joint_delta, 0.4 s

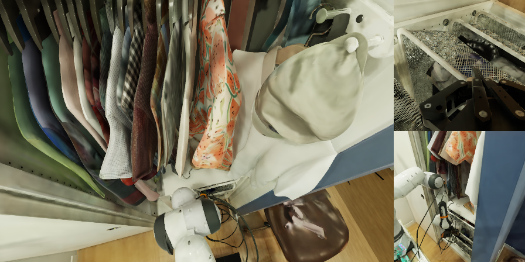R joints 8 72 -6 -110 -136 139 121, 465 -95 -268, 48 -49 -72, -23 73 -65, 0. Camera 298 13 1036, 47 -10 -88, -20 -98 1

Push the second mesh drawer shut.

R504516511517466463542500
